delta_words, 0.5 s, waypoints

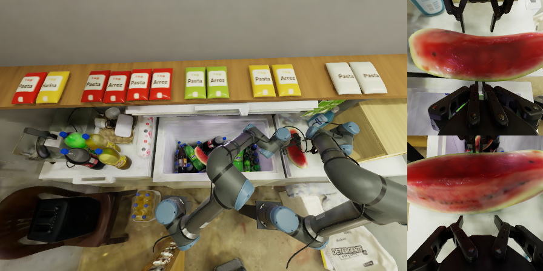R 705 1081 358, -27 96 -2, -7 0 100, 80. L 544 1076 345, 42 91 3, 7 0 -100, 10. Camera 1627, -2 92 38, 100 2 0

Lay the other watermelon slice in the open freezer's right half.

R right 2 down 5 near 1 close 1 L left 4 down 4 close 1
